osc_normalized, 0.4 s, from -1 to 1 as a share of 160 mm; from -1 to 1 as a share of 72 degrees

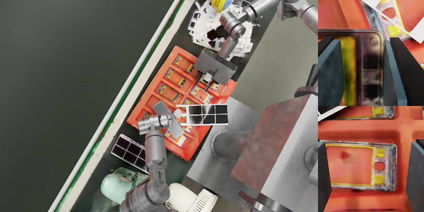R 315 -141 122, 4 64 -77, 100 -6 0, 40. L 361 54 105, -5 -13 -99, -91 40 -1, 20. Camera 360 141 1268, 6 -9 -99, -87 -50 -1

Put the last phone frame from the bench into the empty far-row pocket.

[0.000, 0.000, 0.000, 0.000, 0.000, 0.000, 0.03, 0.137, -0.125, 0.039, -0.034, 0.004, 0.220, 0.79]
